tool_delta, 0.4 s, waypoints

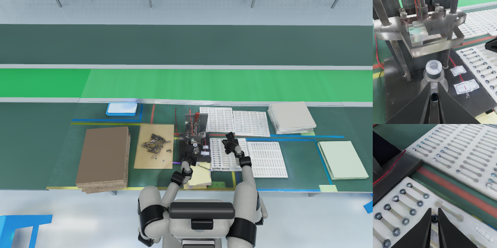R 248 1198 618, -48 52 71, 83 0 56, 8. L 38 1126 520, 33 39 86, 93 -1 -36, 8. Camera 1238, 0 85 53, 100 0 0

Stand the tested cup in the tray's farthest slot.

R506499515501503499496 L512495505501504500496
